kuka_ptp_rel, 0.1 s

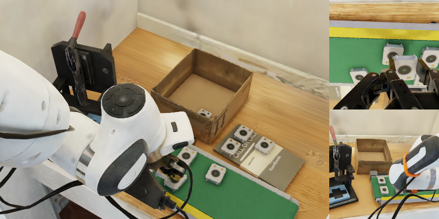R joints -24 15 16 -139 -9 170 -4, 568 -61 119, 31 0 -95, -8 100 -2, 37. Camera 149 -369 899, 54 40 -74, 59 -81 0

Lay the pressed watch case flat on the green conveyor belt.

PTP_REL {A1 -1.62, A2 1.00, A3 0.12, A4 1.23, A5 0.39, A6 -0.56, A7 -1.54}
GRIP(20.1)
